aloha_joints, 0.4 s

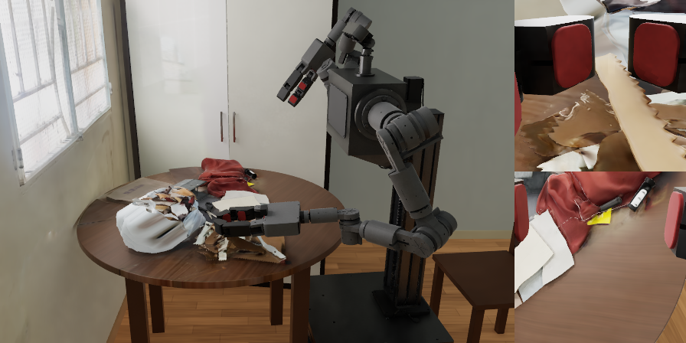R joints 141 29 -36 -116 -19 -122 -79, 190 -503 382, 58 0 -81, -52 -77 -37, 106. L joints -62 -79 146 -107 105 46 -93, 538 179 115, 97 -20 -12, -21 -98 -6, 3. Camera 561 1777 880, -10 -93 -34, -99 10 0
[-1.085, -1.378, 2.551, -1.867, 1.832, 0.795, -1.625, 0.03, 2.459, 0.514, -0.632, -2.027, -0.340, -2.133, -1.383, 1.00]

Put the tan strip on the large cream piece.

[-1.076, -1.416, 2.547, -1.857, 1.849, 0.731, -1.605, 0.01, 2.459, 0.514, -0.632, -2.027, -0.340, -2.133, -1.383, 1.00]
